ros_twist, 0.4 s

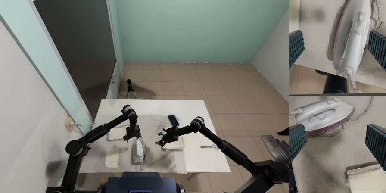R 412 -114 270, 18 55 -81, 95 -30 1, 67. L 430 90 199, 3 8 -100, 29 -95 -7, 73. Camera -60 -15 1257, 68 1 -73, 1 -100 0

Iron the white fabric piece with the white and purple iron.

right_twist: {linear: {x: 0.000, y: 0.000, z: 0.000}, angular: {x: 0.00, y: 0.00, z: 0.00}}
right_gripper: {position: 0.069}
left_twist: {linear: {x: 0.055, y: -0.074, z: 0.017}, angular: {x: -0.13, y: -0.06, z: -0.45}}
left_gripper: {position: 0.084}
